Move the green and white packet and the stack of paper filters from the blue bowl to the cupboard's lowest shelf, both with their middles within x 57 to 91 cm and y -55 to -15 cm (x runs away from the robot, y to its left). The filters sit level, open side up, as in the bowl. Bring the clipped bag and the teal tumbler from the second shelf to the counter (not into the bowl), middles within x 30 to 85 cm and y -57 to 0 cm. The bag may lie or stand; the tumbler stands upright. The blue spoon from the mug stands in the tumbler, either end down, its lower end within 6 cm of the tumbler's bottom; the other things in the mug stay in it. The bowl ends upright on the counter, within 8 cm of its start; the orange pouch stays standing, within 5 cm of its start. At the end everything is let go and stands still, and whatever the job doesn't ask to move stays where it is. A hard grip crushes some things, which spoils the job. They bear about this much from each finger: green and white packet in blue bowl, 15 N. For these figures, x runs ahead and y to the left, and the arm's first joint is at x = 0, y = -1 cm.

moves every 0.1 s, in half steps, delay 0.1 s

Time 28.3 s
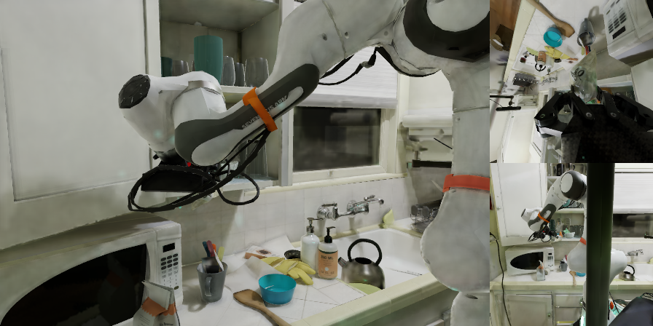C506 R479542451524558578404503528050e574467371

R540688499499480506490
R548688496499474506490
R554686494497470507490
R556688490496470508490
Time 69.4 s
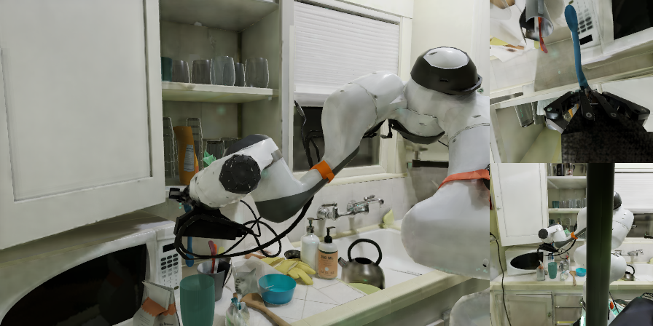C506 R464552452456536582410479461010e604488418

R521594481482486491490
R513606494485490493490
R501608497488492496490
R489606495490492500490
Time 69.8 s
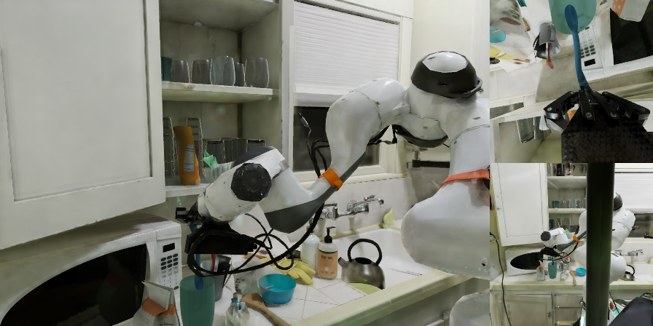C506 R469568451457545578410482461010e604490420

R483604492491492501490
R481592494493492505490
R479580495496492505490
R482566495496494505490
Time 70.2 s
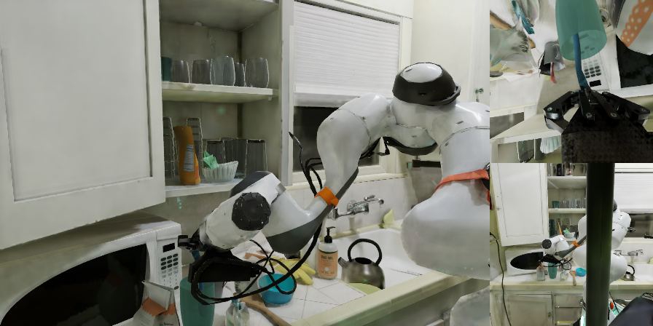C506 R469583451458549576410483461010e599494423

R484556494497494507490
R484532494497494507490
R484512494500494507490
R484500494500496507490
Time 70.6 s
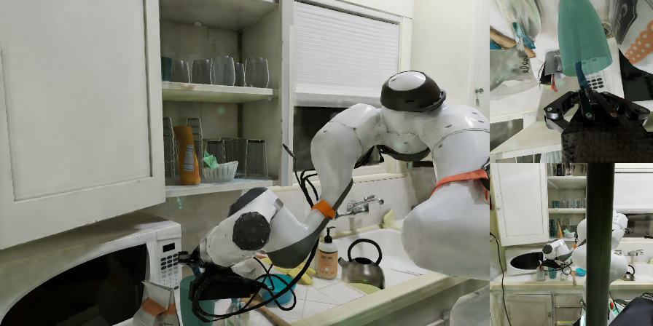C506 R469592451457550575410483460010e596497426

R484494494500496507490
R487494495500496507490
R487494495500496507490
R489496495501496504490
